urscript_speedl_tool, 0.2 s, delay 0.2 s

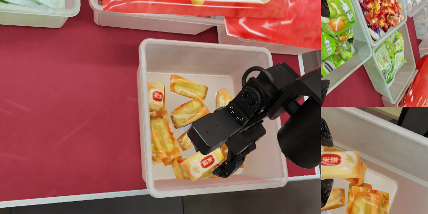R 324 640 41, 2 93 -38, -48 34 81, 52. L -351 476 89, 38 57 73, 89 -1 -46, 92. Camera 699, 32 92 21, 95 -33 0

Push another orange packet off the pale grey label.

speedl(in_tool([-0.040, 0.102, -0.066, -0.60, -0.30, -0.04]), a=5) # right
rq_move(110) # right
speedl(in_tool([0.000, 0.000, 0.000, 0.00, 0.00, 0.00]), a=5) # left
rq_move(0) # left
